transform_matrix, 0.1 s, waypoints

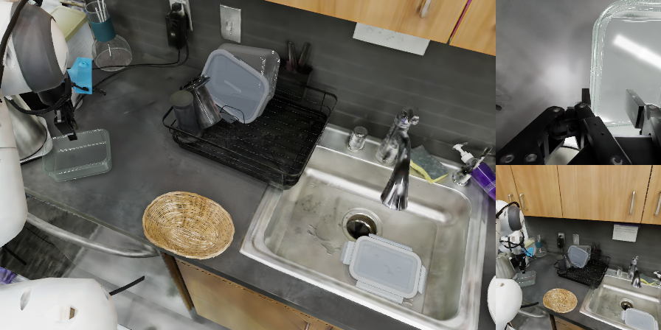R 488 429 201, -13 -8 -99, -79 -59 15, 40. Camera 28 -276 1016, 54 22 -82, 37 -93 0
matrix: 0.599 -0.790 -0.126 0.488 -0.800 -0.594 -0.080 0.429 -0.012 0.149 -0.989 0.201; gripper: 0.040

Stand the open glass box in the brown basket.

matrix: 0.603 -0.792 -0.097 0.493 -0.798 -0.598 -0.078 0.431 0.004 0.124 -0.992 0.187
